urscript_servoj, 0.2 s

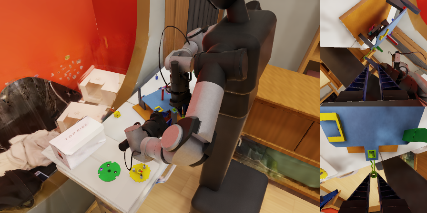R joints -68 -10 72 -101 -64 92 32, 159 88 124, -10 4 -99, -36 -93 0, 21. L joints 10 66 -21 -98 139 64 77, 190 177 168, 8 -93 -36, 68 -21 70, 29. Camera -172 843 942, 38 -62 -68, -85 -53 0
servoj([-1.1862, -0.1722, 1.2583, -1.7573, -1.1160, 1.6027, 0.5577]) # right
rq_move(203) # right
servoj([0.1724, 1.1454, -0.3636, -1.7035, 2.4240, 1.1176, 1.3478]) # left
rq_move(183) # left

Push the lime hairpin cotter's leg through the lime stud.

servoj([-1.2411, -0.1663, 1.2856, -1.7290, -1.1475, 1.5659, 0.5698]) # right
rq_move(255) # right
rq_move(181) # left
